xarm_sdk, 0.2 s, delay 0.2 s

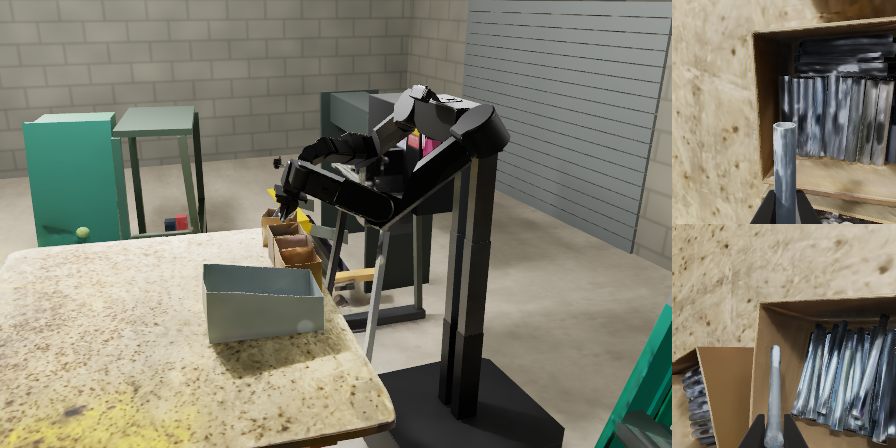R 449 -306 170, 64 26 -72, -34 -75 -57, 9. L 512 -110 168, 26 -24 -94, -96 8 -28, 9. Camera 988 1687 817, -32 -88 -34, -94 34 0
right.set_servo_cartesian([448.8, -305.5, 170.4, -141.8, -23.0, -41.5])
right.set_gripper_position(75)
left.set_servo_cartesian([512.2, -110.2, 167.5, -163.1, -12.1, -98.6])
left.set_gripper_position(74)

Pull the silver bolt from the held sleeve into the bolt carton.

right.set_servo_cartesian([445.8, -317.6, 131.6, -143.3, -22.4, -42.5])
right.set_gripper_position(0)
left.set_servo_cartesian([508.5, -140.5, 99.5, -167.3, -11.5, -97.5])
left.set_gripper_position(0)
